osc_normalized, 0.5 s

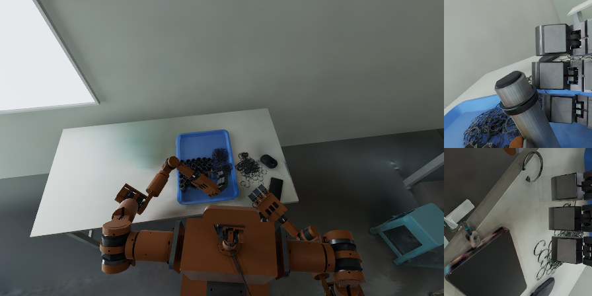R 359 -174 23, 29 0 -96, -95 8 -29, 52, tips -132 -50 134, -152 -110 132, -129 -138 130, -106 -163 118. L 540 106 66, 98 -18 -11, -15 -97 20, 25, tips -135 63 126, -131 103 123, -96 118 121, -72 142 109. Camera -166 12 1399, 56 4 -83, 6 -100 0

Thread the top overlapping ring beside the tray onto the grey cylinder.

[0.006, -0.011, -0.030, 0.000, 0.000, 0.000, 0.10, 0.000, 0.000, 0.000, 0.000, 0.000, 0.000, 0.000, 0.000, 0.000, 0.000, 0.000, 0.000, 0.000, 0.000, 0.000, 0.000, 0.000, 0.000, 0.60, 0.000, 0.000, 0.000, 0.000, 0.000, 0.000, 0.000, 0.000, 0.000, 0.000, 0.000, 0.000]
